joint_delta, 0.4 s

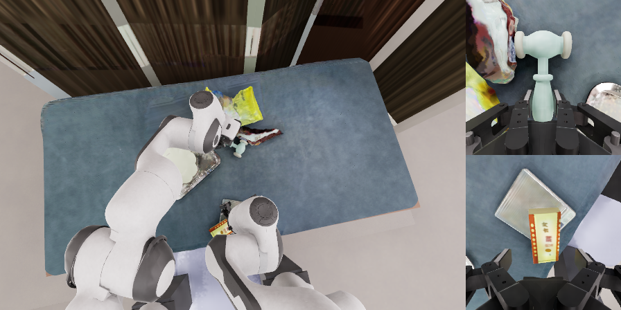R joints 23 -16 1 -169 35 150 20, 282 -92 104, -9 26 -96, -94 -33 0, 85. L joints -20 51 -12 -81 -2 130 56, 612 -131 27, -12 -15 -98, -79 61 0, 27. Camera 322 -104 1009, 22 -5 -97, -20 -98 0

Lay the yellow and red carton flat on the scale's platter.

R500504500504498501498500 L500500500500500500500473
